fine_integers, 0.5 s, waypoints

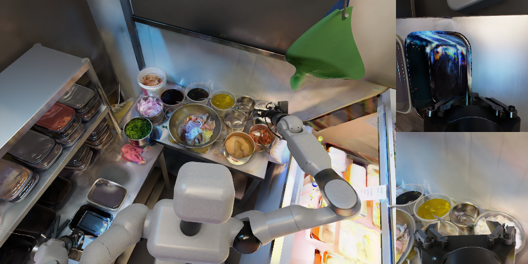R 658 -321 302, 78 22 -58, 27 -96 -1, 88. L -20 532 46, 37 11 -92, -91 25 -34, 7. Camera -158 -19 1276, 54 2 -84, 9 -100 3
65830,-32090,30160,-26586,-3505,-13626,8780,-1953,53163,4573,-17113,21694,-2041,672

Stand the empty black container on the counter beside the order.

65830,-32089,30159,-26586,-3505,-13626,8780,-1960,53096,3537,-17131,21689,-2061,0
